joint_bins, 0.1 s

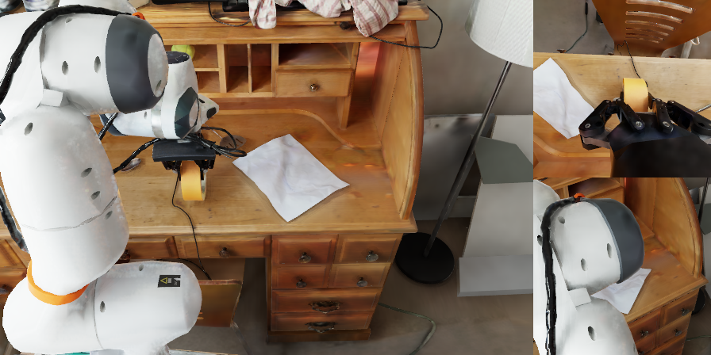R joints 12 10 -10 -139 4 149 -9, 494 14 112, -1 1 -100, -14 99 1, 48. Camera -277 -248 957, 68 6 -73, 9 -100 0

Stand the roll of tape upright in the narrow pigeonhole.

132 126 132 125 124 142 140 26
